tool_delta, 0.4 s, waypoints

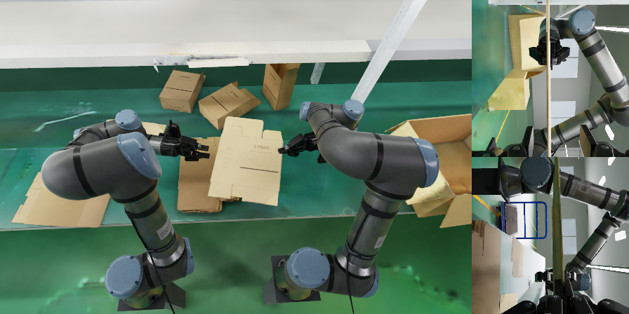R 185 832 570, -94 0 -35, 0 -100 0, 5. L -103 829 562, 99 0 -16, 0 -100 0, 49. Camera 1076, 1 84 55, 100 -1 0

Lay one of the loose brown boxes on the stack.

R500499500500500500495 L500498536500501500488
